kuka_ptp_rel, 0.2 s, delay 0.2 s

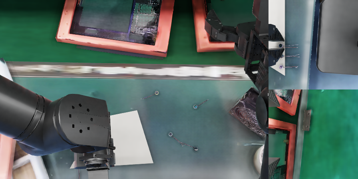R joints -15 -9 -2 -126 -11 79 4, 592 -231 158, 82 12 -56, 14 -99 0, 108. L joints -115 20 -141 -131 4 16 -45, 247 80 24, 0 1 -100, -8 100 0, 16. Camera 159 -3 869, 31 0 -95, 1 -100 0

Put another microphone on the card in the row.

L: PTP_REL {A1 6.13, A2 -2.44, A3 9.21, A4 5.39, A5 8.33, A6 11.09, A7 -3.44}
L: GRIP(16.6)
